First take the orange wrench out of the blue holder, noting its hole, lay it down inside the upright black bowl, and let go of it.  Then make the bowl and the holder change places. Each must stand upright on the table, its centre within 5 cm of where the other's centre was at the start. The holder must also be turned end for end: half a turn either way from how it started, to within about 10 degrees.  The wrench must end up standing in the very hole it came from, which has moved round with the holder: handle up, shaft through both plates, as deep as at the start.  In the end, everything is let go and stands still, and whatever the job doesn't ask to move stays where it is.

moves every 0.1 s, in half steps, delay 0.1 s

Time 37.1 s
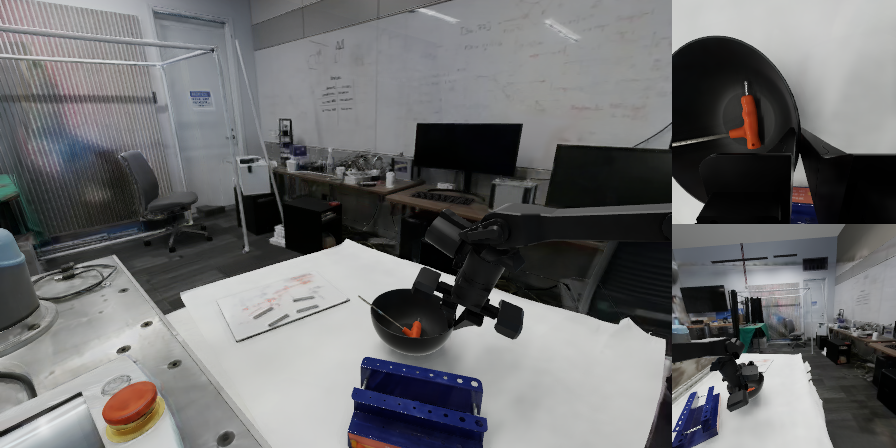C520 R548607381489595530586524456002

hold
hold
hold
hold
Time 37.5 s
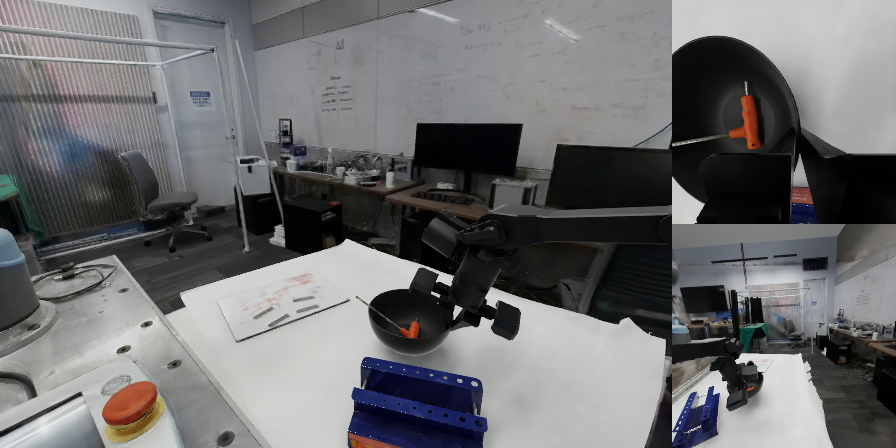C520 R547607381489595530586524456002

R500508500
R500514500
R500524500
R499528501
R499520501
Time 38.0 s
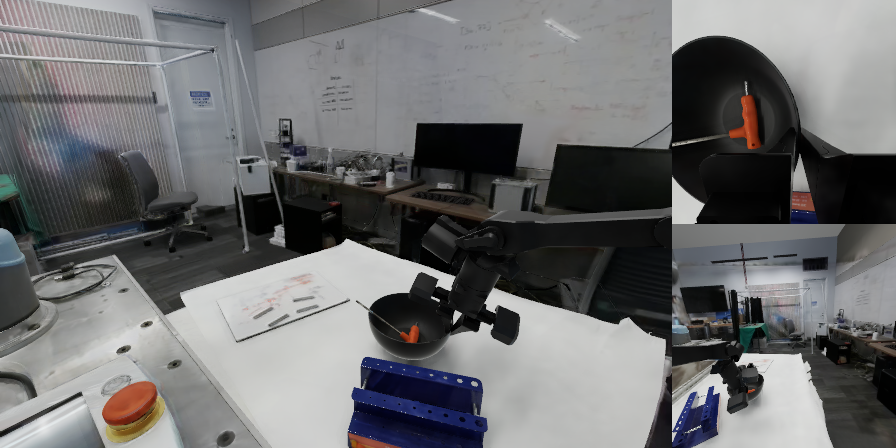C520 R547610381489595530586524456002

R500512500
hold
hold
R500502500500500500529
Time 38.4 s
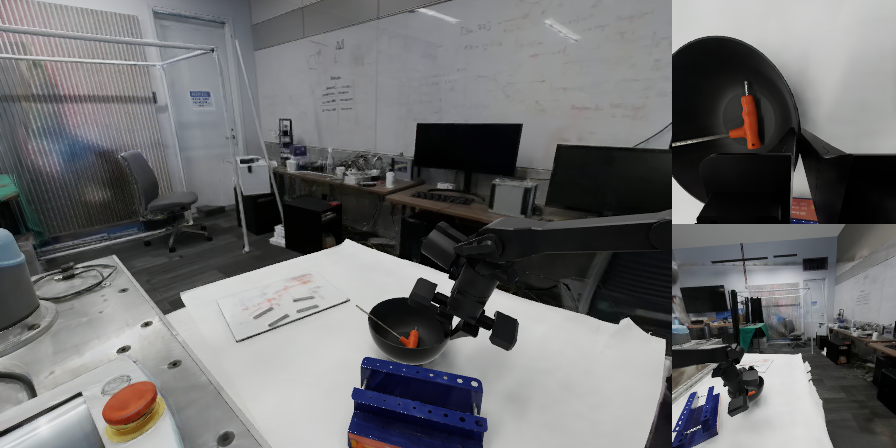C520 R547612381489595530586524456002

R500500500501500501529
R500500500501500501523
hold
hold
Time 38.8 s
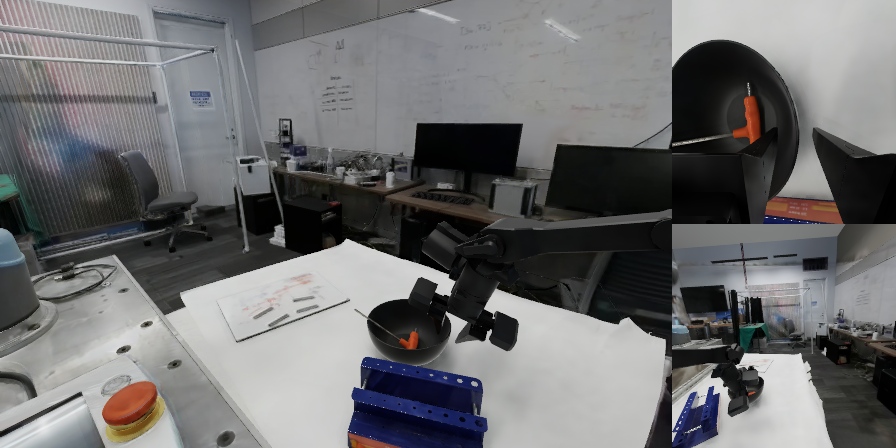C520 R547612381488594531586525456032

hold
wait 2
R503490497
R506480491
R504474490500500500520
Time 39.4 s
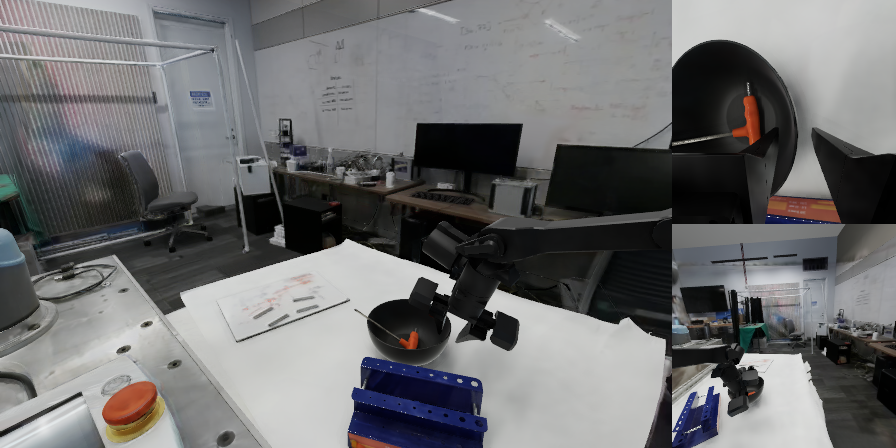C520 R547611381488594531586525456030

R504472490500502500520
R504472490500500500509
R506470491
R504474490
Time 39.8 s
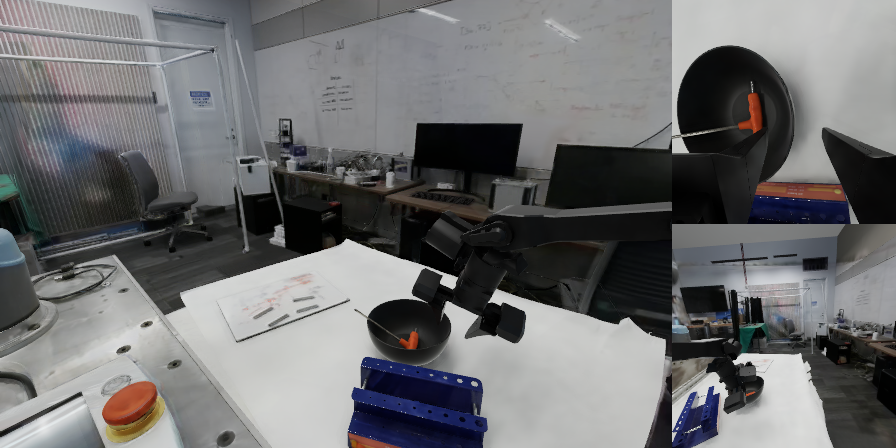C520 R548606379488594531586525455050

R503472489
R504472490
R503480494
R501488499
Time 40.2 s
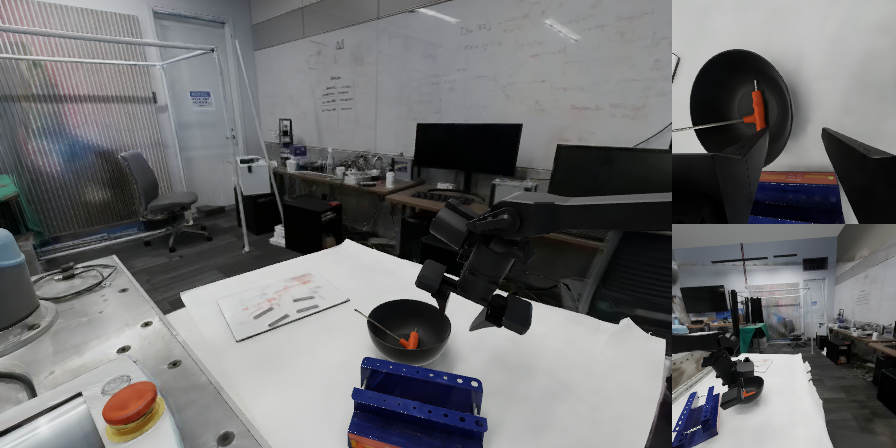C520 R549600377488594531586525456049

hold
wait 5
R500502500499502501500
R497502494497506503500
R491500492496512504500
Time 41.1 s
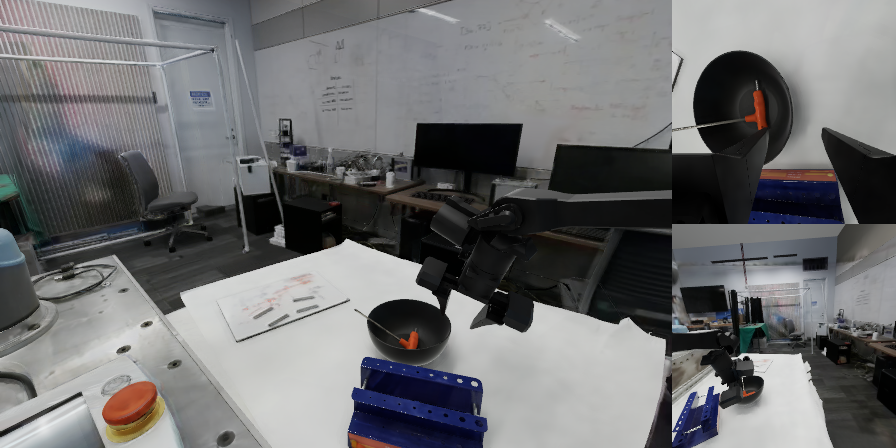C520 R549600377488594531585526455049

R487500487494518509500
R483498486493524513500
R480500480489528514500
R477498480489532517500
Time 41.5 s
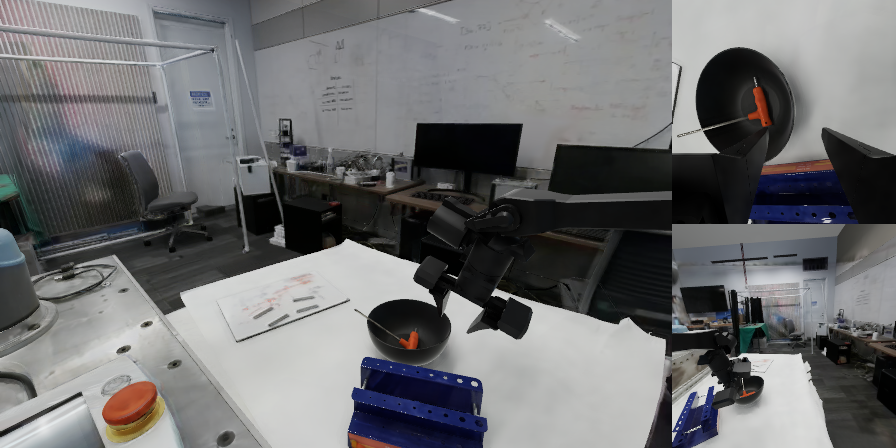C520 R547599374487595529577528443049

R476498476486534517500
R474502472485538519500
R473498471485540519500
R473500471483542517500
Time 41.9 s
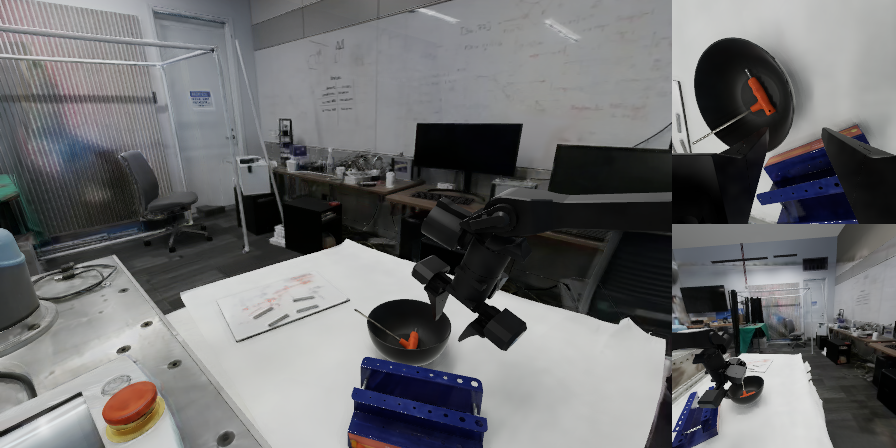C520 R542599369483596524557529423049

R471498469480544517500
R473500468480544517500
R473498468480544517500
R476500471480544514500
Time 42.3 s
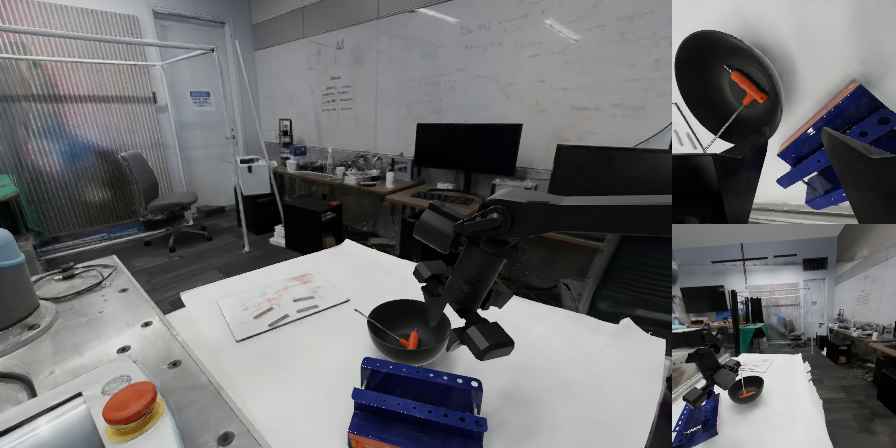C520 R537599363479596518527523407049

R476496468480544514500
R477498469480542512500
R480498472482538510500
R483498475483534509500
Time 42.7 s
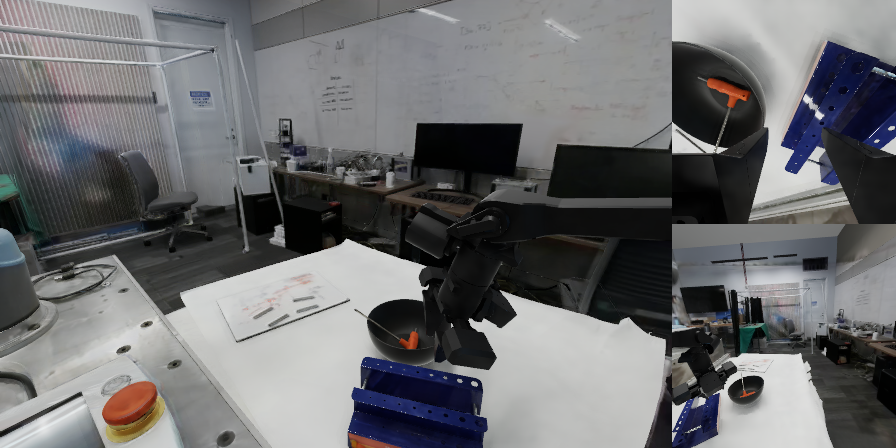C520 R533598357476596513496512401049

R483500475483530509500
R484498479487526507500
R489500486490522504500
R491498489493516504500
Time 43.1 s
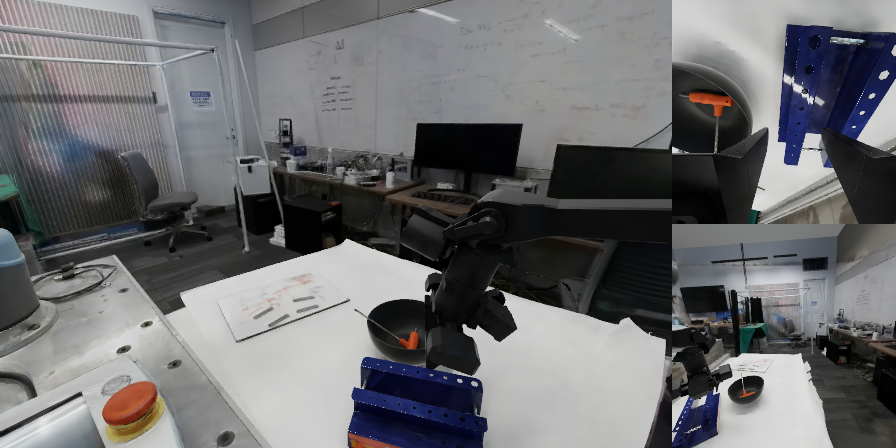C520 R530598352474596509476502403049

R494500492494510503500
hold
hold
hold
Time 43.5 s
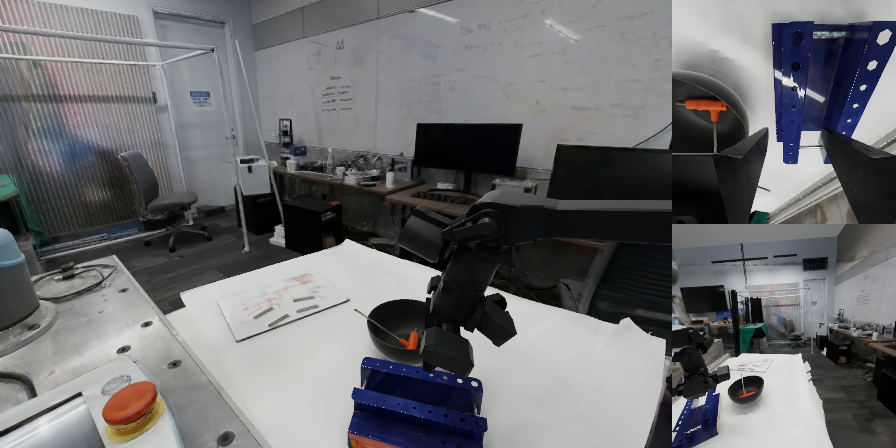C520 R529598351474596508470499405049

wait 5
R497512503
R493524501
R494522500
R494520500
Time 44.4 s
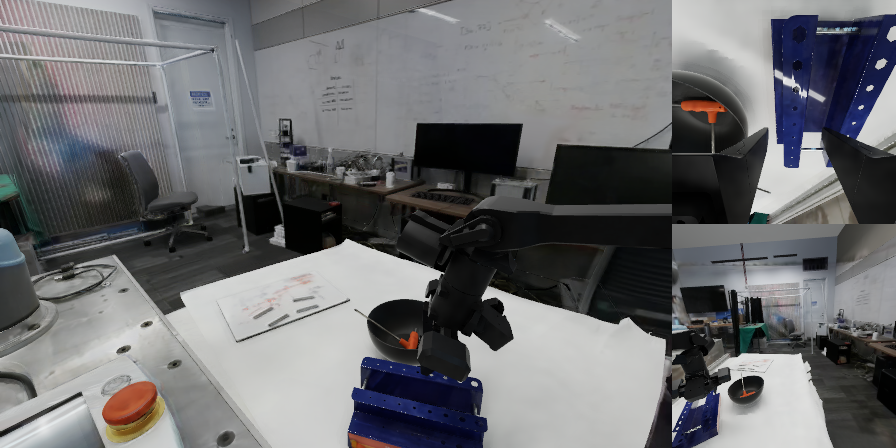C520 R528601352474596508470499405049

R496520501
R494524500
R496522501
R494518500
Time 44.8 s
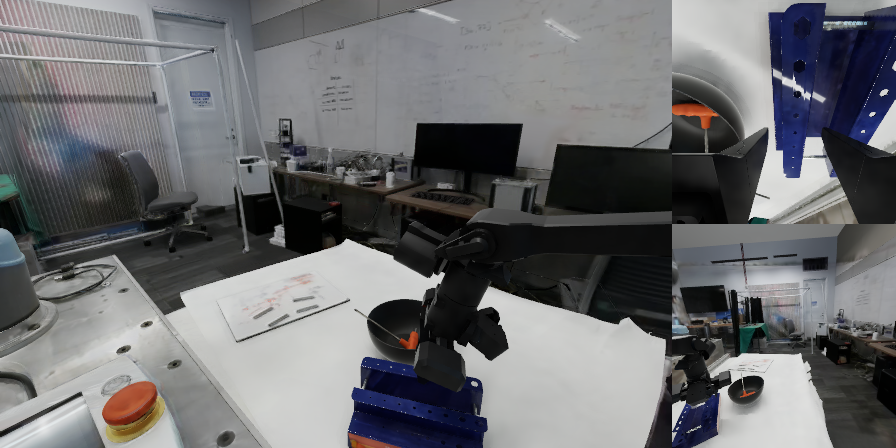C520 R527605352473596508470499405049

R496518501499500501500
R497516503
R497514500
R497510500
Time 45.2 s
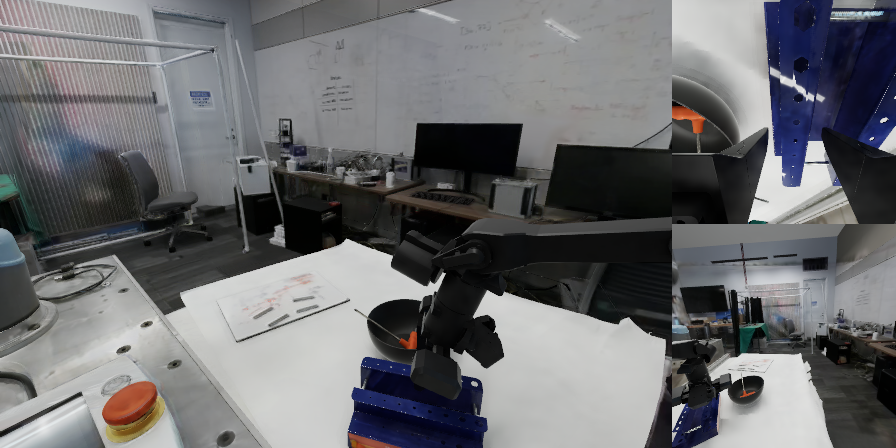C520 R526608352473596507470498405049

R499506499
hold
R500500500500500500460
R501500501500502500460
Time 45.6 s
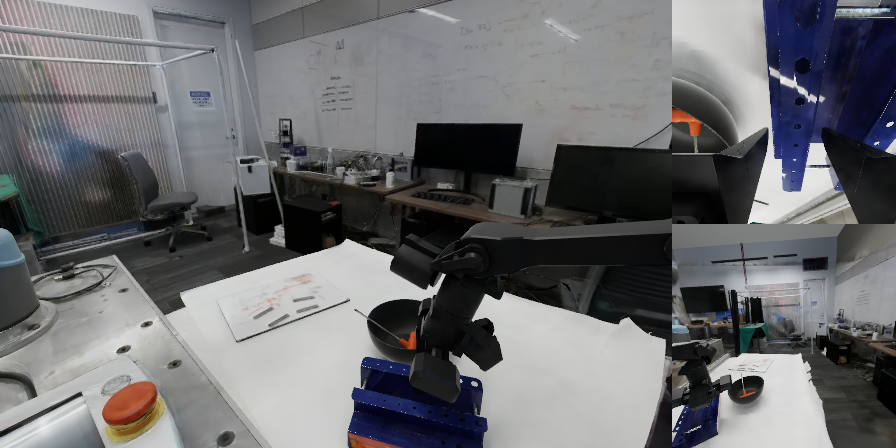C520 R526609352473596507470498405035

R501500501500500500465
R501500499499500499480
R499500499499500499481
R500500500500500500481
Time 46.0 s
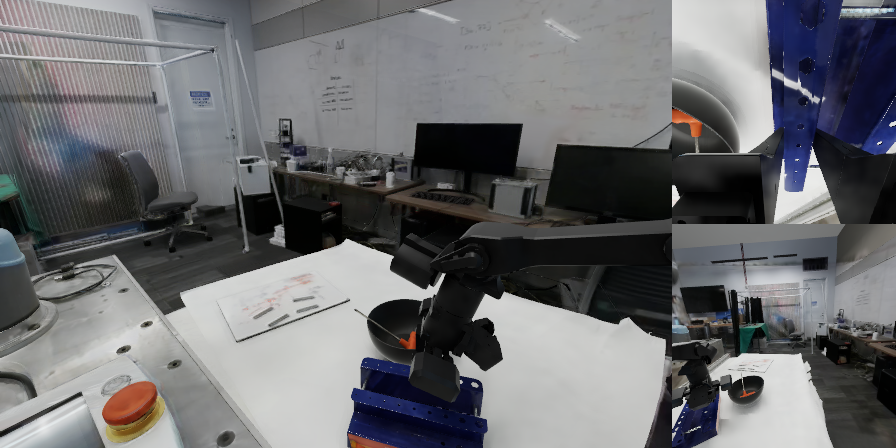C520 R526609352473596507469498405021

R500488500
R500476500
R500470500
R500466500
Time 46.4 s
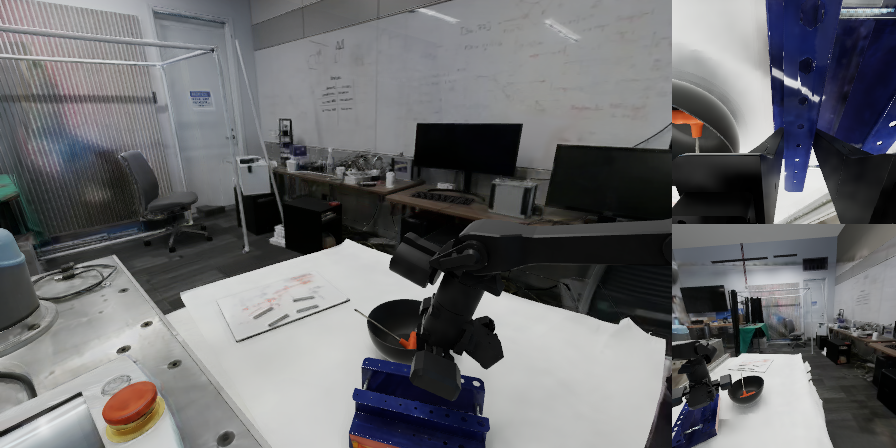C520 R527608352474596506469498405021

R499478501
R499488501
R497490503
R499494501
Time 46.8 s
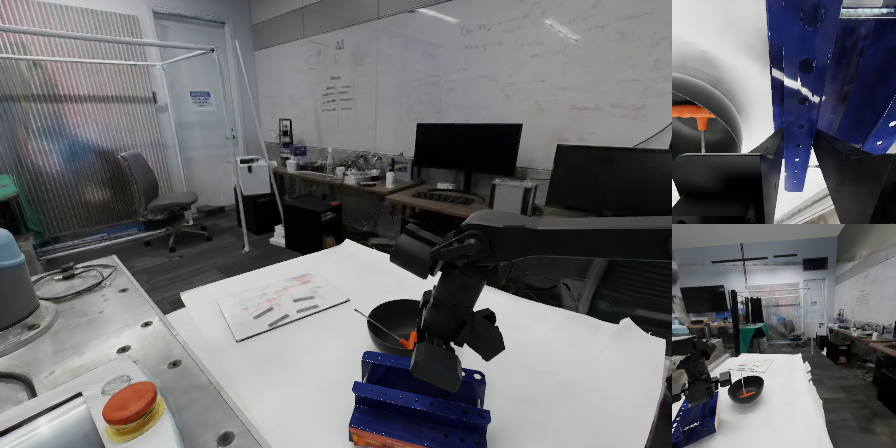C520 R527605352474596506469498405021

R499494501
R497494500
R499496499
R499496501
hold
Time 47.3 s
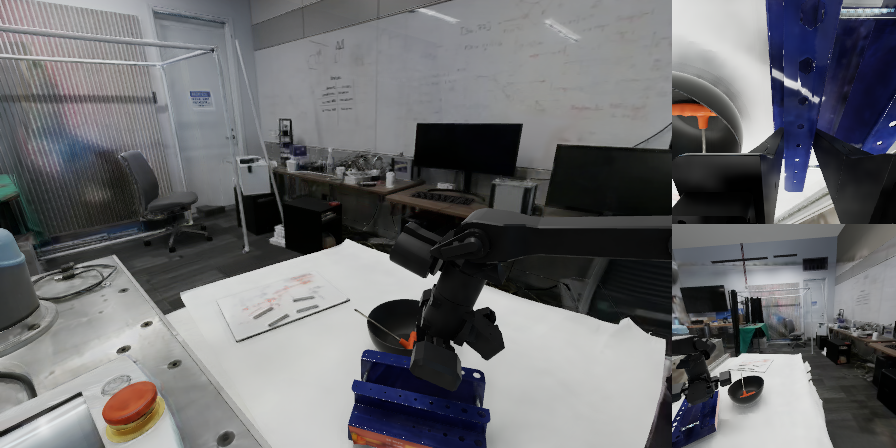C520 R527605352474596507469498405021

hold
hold
hold
R506500500500494500490
R507500501501488499490
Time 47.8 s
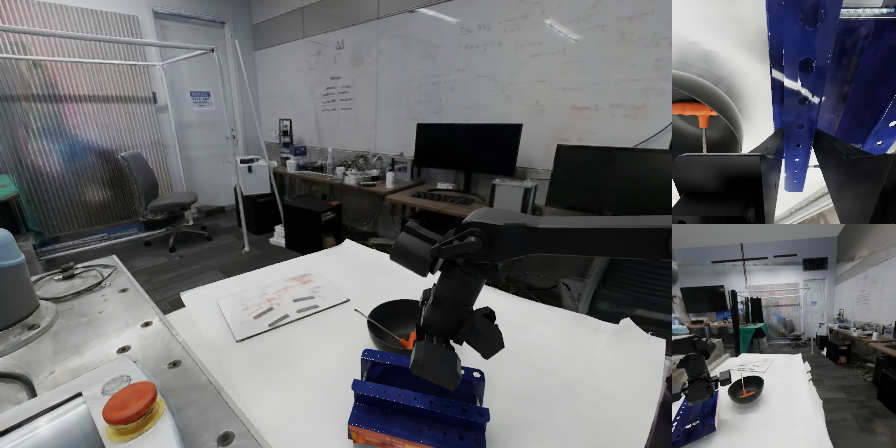C520 R527604352474596506470498405021

R511500503501474499490
R517500505501464499490
R520500503500458497490
R518500504501460499490
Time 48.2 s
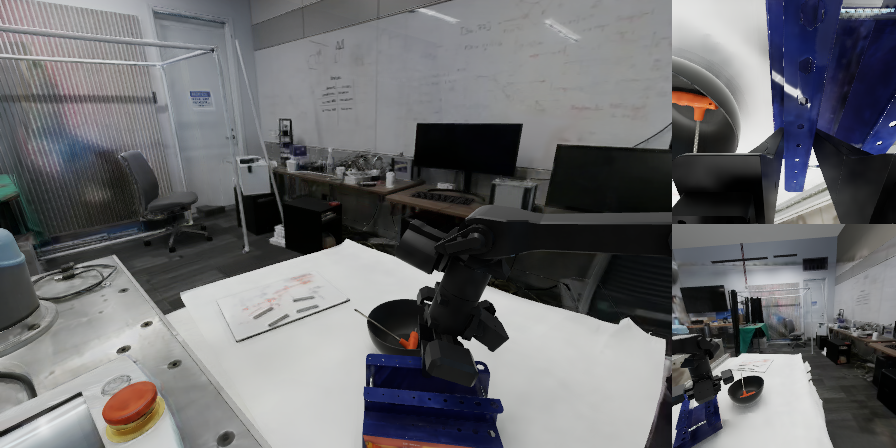C520 R529604352473596502489498401021

R520502503500460500490
R521504501500460500490
R523500497501458499490
R523502494501458499490
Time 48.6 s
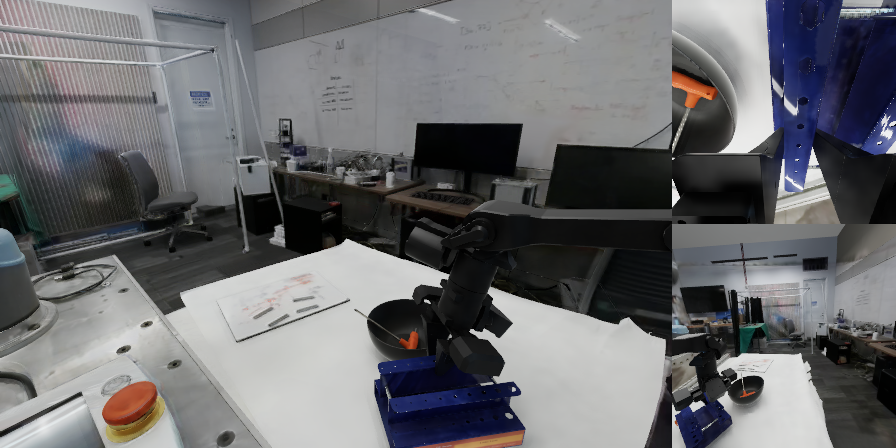C520 R534604353474596493520498402021

R524502495501458499490
R524502495500460500490
R527502495501460499490
R527502493500458497490
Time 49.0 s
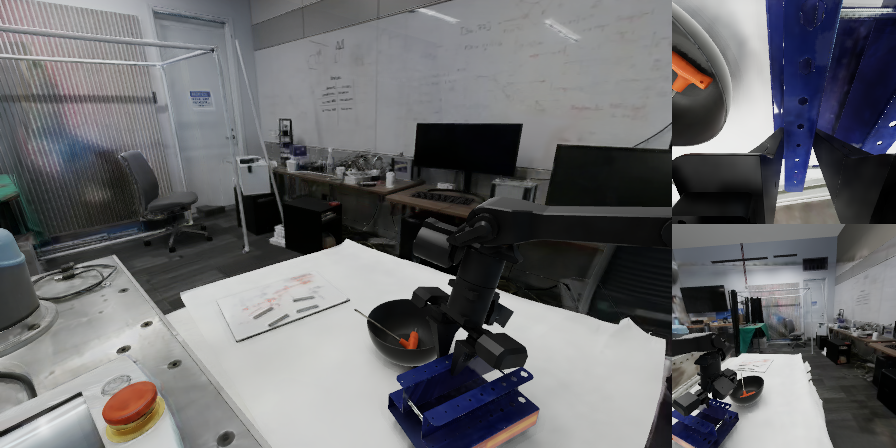C520 R538604352476596487544499410021

R527502490500458497490
R528502488500458497490
R530504487500460497490
R528502491500460500490
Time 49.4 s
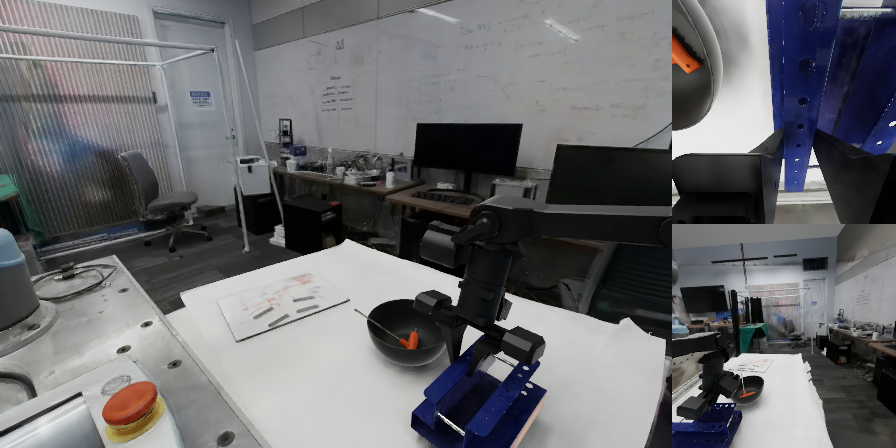C520 R543604350482596480568498427021

R528504488500458500490
R527502490501458499490
R530502490500460497490
R528502491501460499490
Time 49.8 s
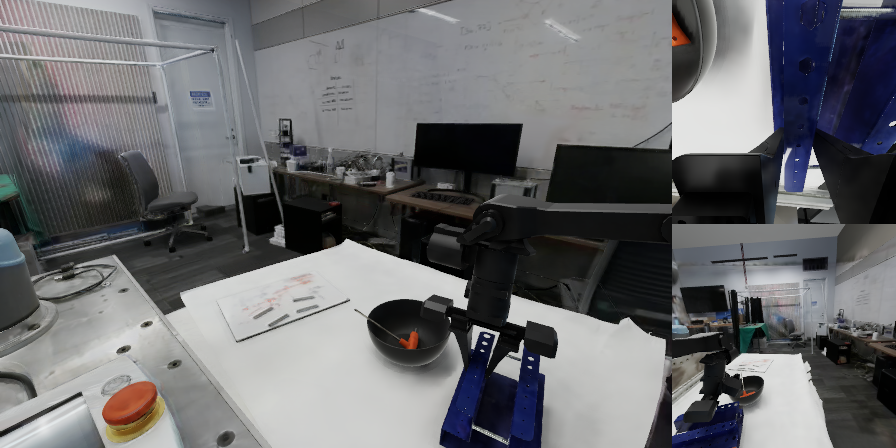C520 R548604347488596475588499452021

R528502491501460499490
R528502488501462499490
R521500490500474497490
R523502491499476499490
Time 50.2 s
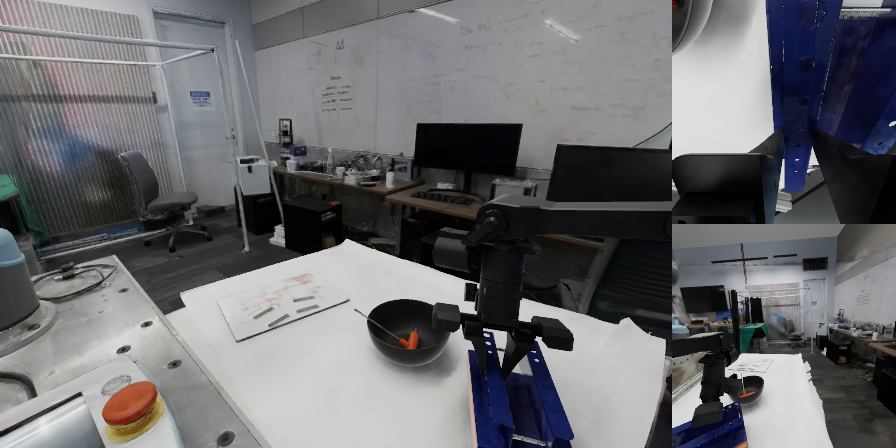C520 R553604346494596474596499473021

R525502488501472499490
R525504488501474499490
R527502490500474497490
R528502488500470497490
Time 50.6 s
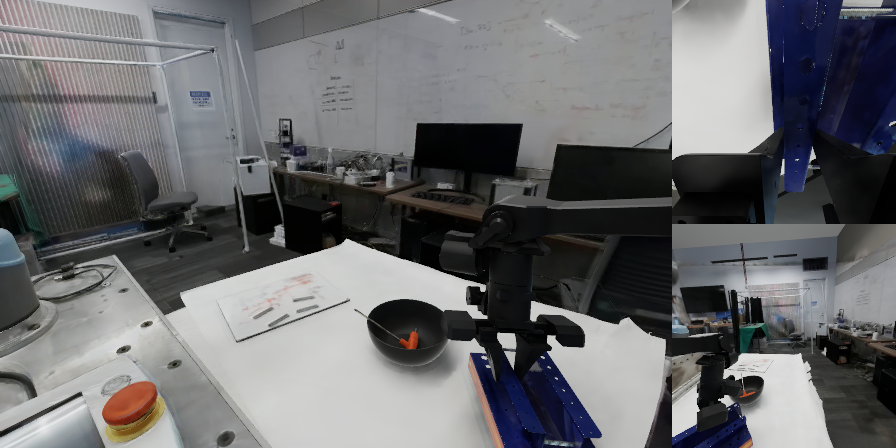C520 R558604343499596473600499492021

R524502490499472499490
R525502491500470500490
R528502494501466499490
R520502494500476497490
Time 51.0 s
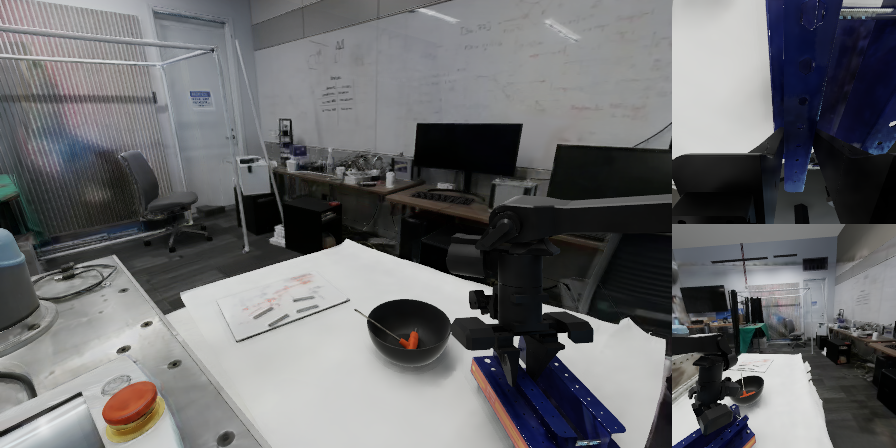C520 R562604341503596473599500511021

R518502496500474497490
R524502495503468497490
R528504497501458499490
R528502497500458497490
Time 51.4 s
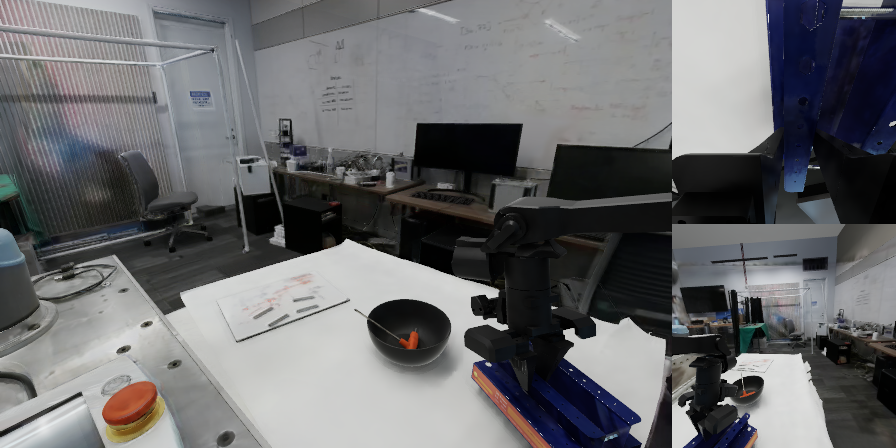C520 R566604340509596474595499532021

R525502503500458497490
R523502505500458497490
R520500511501460499490
R520500511501460499490
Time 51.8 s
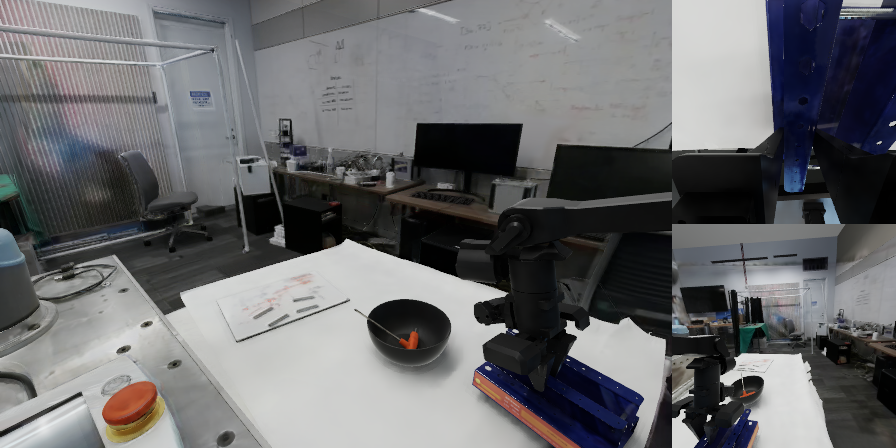C520 R571604341517596479580499561021

R519500513500462497490
R514502514500464497490
R510502513501472499490
R510502513500480497490
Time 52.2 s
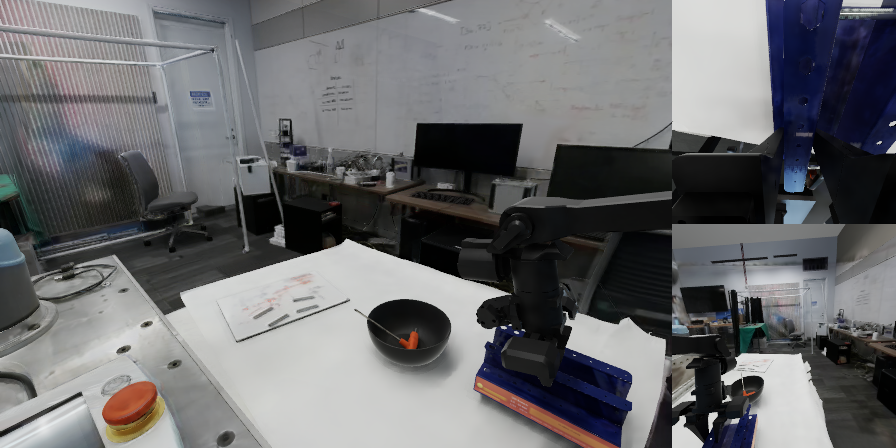C520 R574604343521596483564499577021

R510502513500482497490
R507502513501482499490
R506502511501484499490
R506502511501486499490
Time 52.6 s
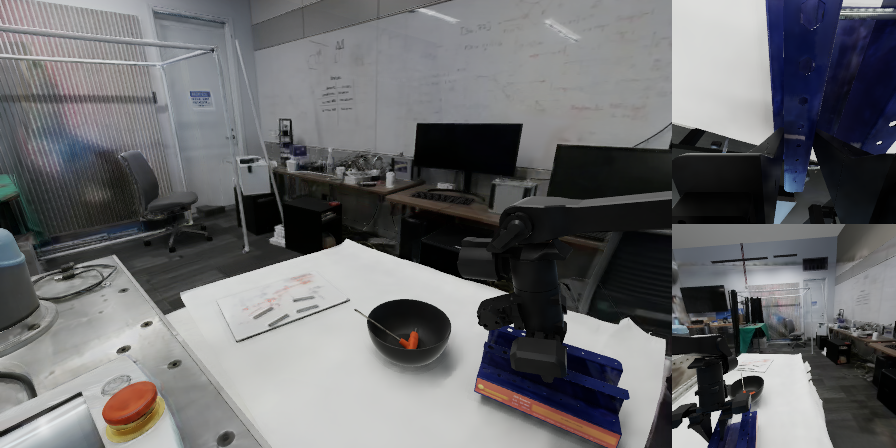C520 R575604346523596487553499585021

R503500508501492499490
R503500508500492497490
R503502508500490497490
R506502508499488499490
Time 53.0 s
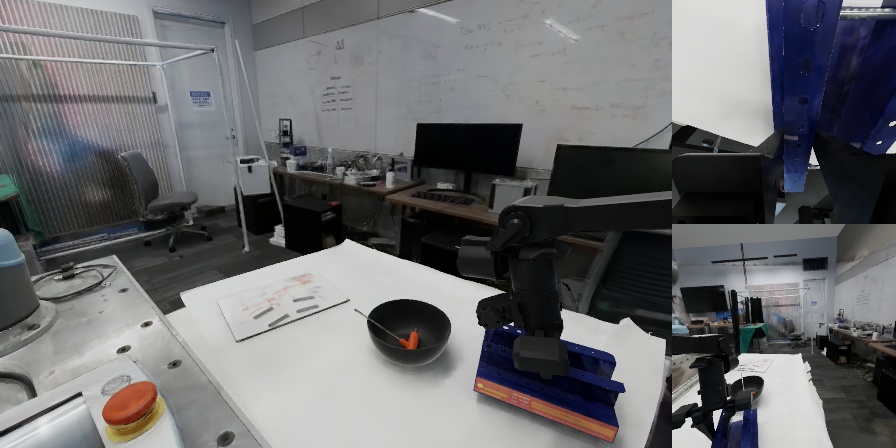C520 R576604347524596488549499587021

R506502508500488500490
R504500510501488499490
R504502510500488497490
R506500508500488497490
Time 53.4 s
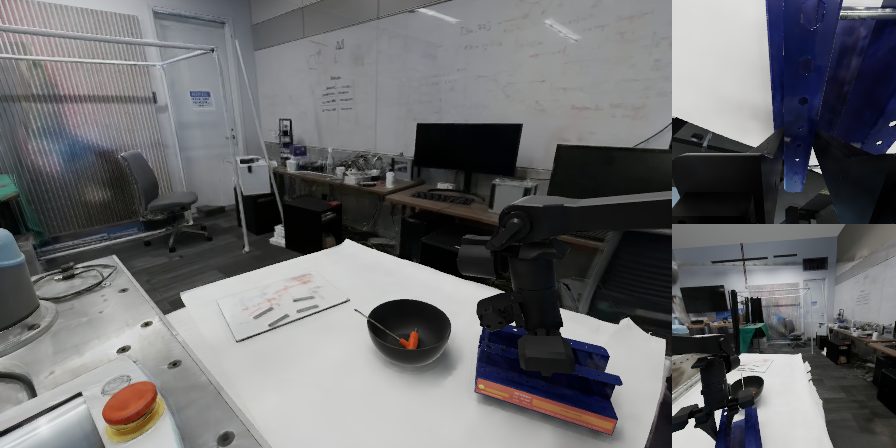C520 R577604349525596490540499592021

R504500507500490497490
R504500510501490499490
R504502510501488499490
R504502507500494497490
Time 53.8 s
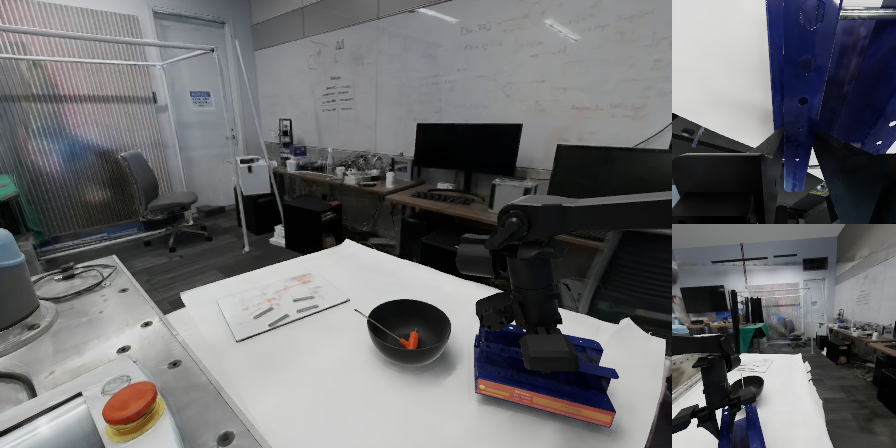C520 R577604350525596492533499594021

R503500503
hold
hold
hold
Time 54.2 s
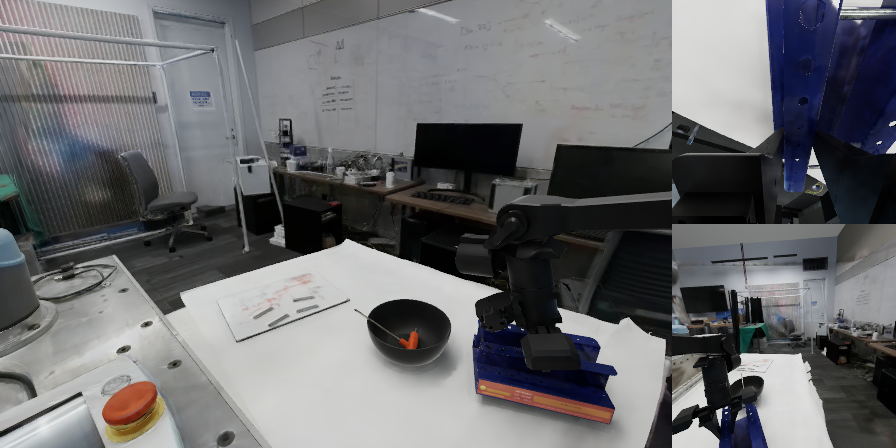C520 R577604351526596492532499595021

hold
hold
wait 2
R496506504
R492514509
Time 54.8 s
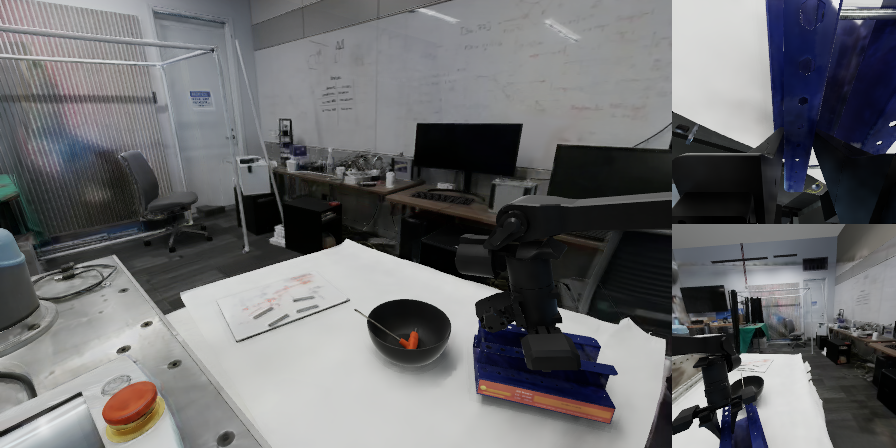C520 R577604351527596492532499595021

R490520513
R489522514
R492518511
R494512506
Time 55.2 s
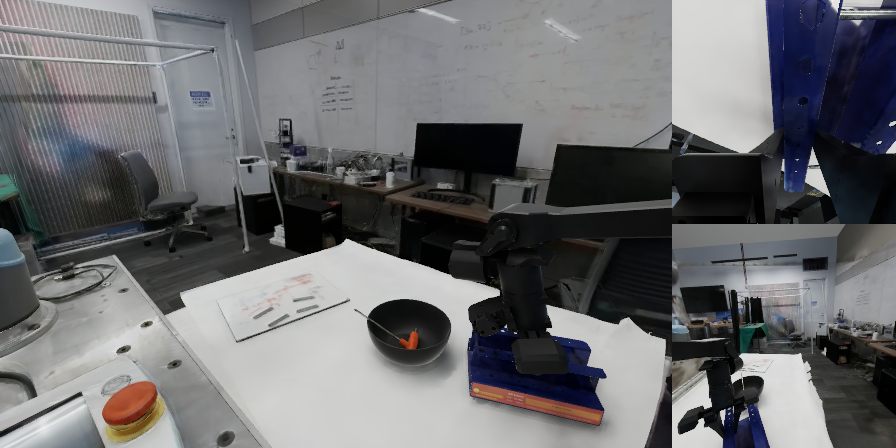C520 R576609353527596492532499595021

R497508503
R500506500
hold
R500502500500500500526
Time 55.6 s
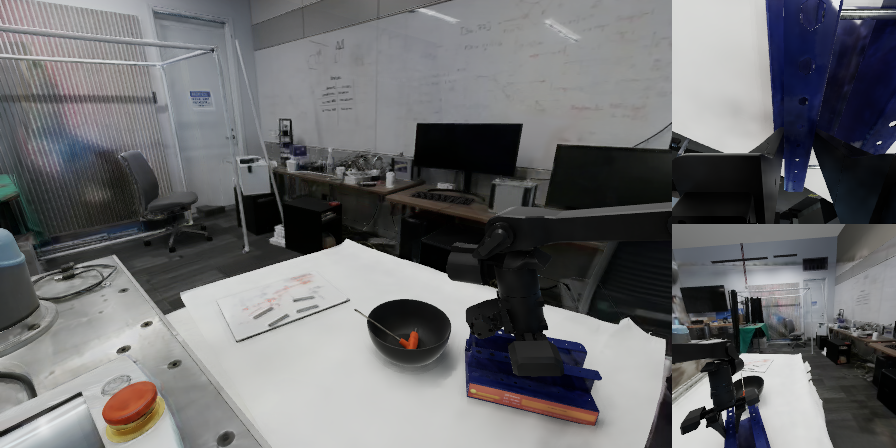C520 R575609354527596493532498595021

R500502500500500500526
R500502500500500500525
hold
hold
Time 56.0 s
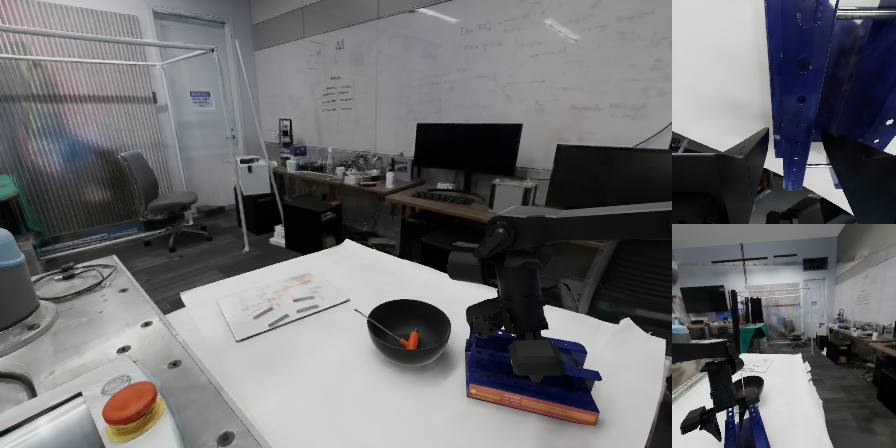C520 R575609354527596493532498595047

hold
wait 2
R503494494
R507486490
R507480484499500501488
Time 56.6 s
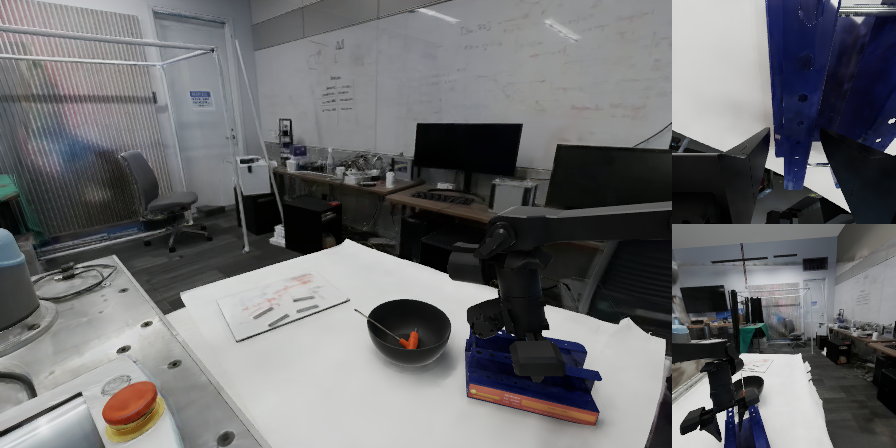C520 R576608353527596493532498595046

R508480483500500500488
R510478482
R511478480
R508484486
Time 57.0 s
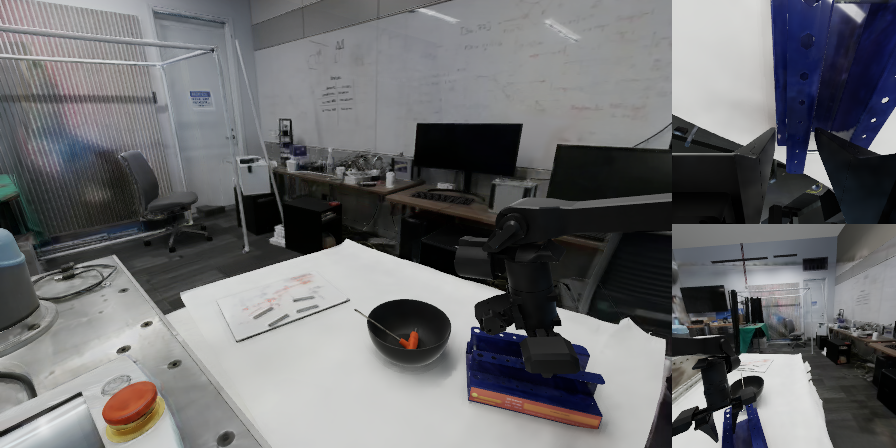C520 R577604350527596493532498595035

R510486484
R514482483
R514480480
R512482479
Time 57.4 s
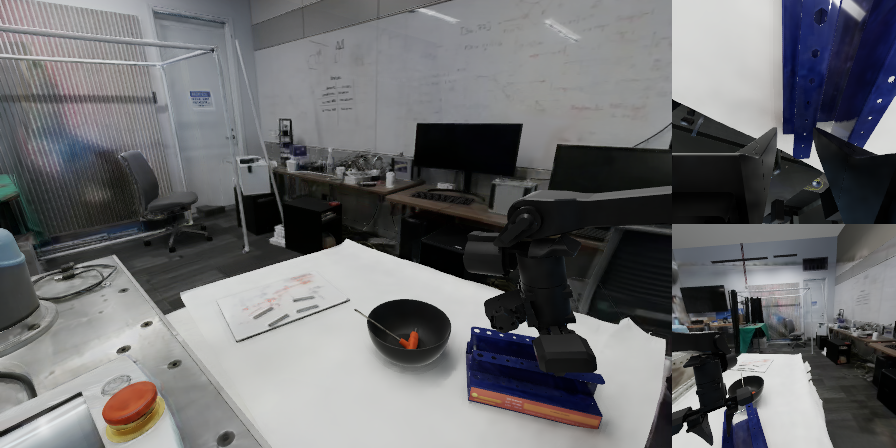C520 R580600346527596493532498595033

R512482479
R507488487
R507488487
R513486484
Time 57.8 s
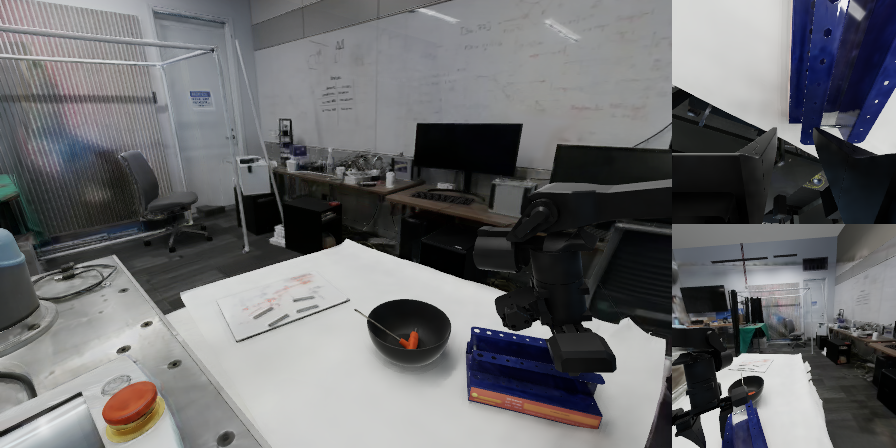C520 R582598343527596493532498595033

R508490489
R504496496
hold
hold
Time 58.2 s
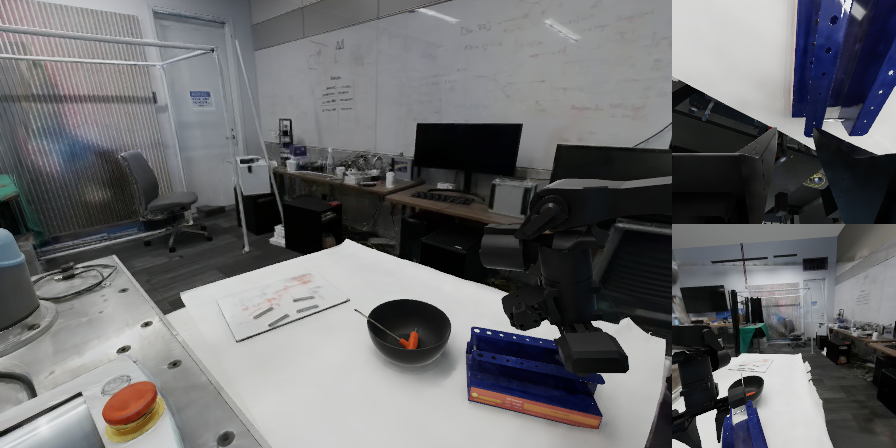C520 R583596342527596493532498595033

hold
R489504506501498504500
R461512523509494514500
R420520545517488525500
R383524565526482536500
R361520571530478543500
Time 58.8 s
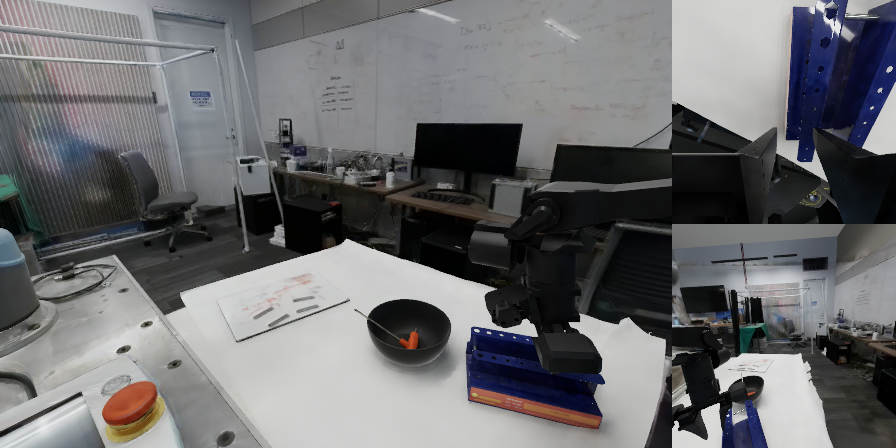C520 R573599347515599502528494596033

R351508570533478546500
R351496564532476545500
R366488554529478539500
R394486537523482531500
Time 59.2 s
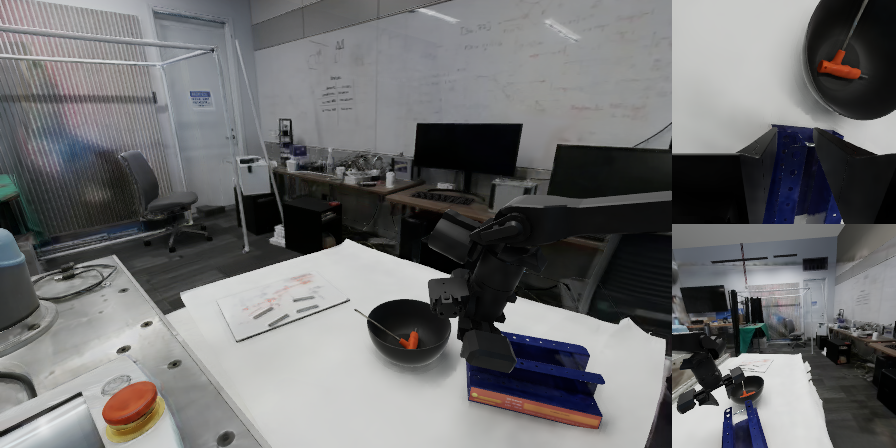C520 R543602360483596523516480597033

R435490521516490521500
R473494510507496510500
R496502501
hold
